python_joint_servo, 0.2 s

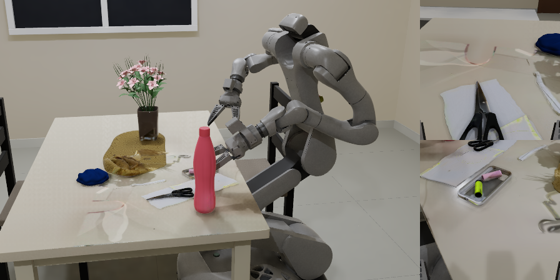R joints -155 -19 57 -145 27 -8 58, 194 -274 114, 51 58 -64, 75 -66 -1, 119. L joints 113 8 17 -158 0 53 12, 425 123 107, 87 -10 -47, -11 -99 0, 117. Camera 964 1689 811, -32 -88 -34, -94 34 0
right.servo_j([-2.697, -0.330, 0.996, -2.532, 0.473, -0.148, 1.020])
right.gripper.move(0.119)
left.servo_j([1.975, 0.134, 0.298, -2.763, 0.000, 0.918, 0.217])
left.gripper.move(0.117)

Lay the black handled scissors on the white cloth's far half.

right.gripper.move(0.120)
left.servo_j([2.002, 0.148, 0.298, -2.775, 0.008, 0.891, 0.223])
left.gripper.move(0.120)
